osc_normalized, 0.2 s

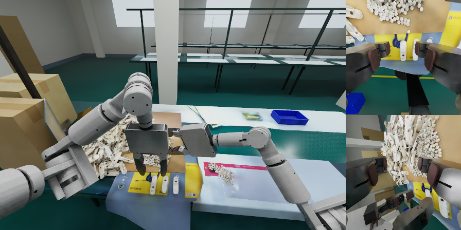R 609 56 120, 43 77 -46, -23 -40 -89, 101. L 470 91 62, 4 -1 -100, -8 -100 0, 85. Base. Camera 57 -1 662, 83 0 -55, 0 -100 0

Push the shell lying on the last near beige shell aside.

[0.000, 0.000, 0.000, 0.000, 0.000, 0.000, -1.00, 0.007, -0.001, 0.053, 0.000, 0.000, 0.000, -0.69, 0.000, 0.000, 0.000]
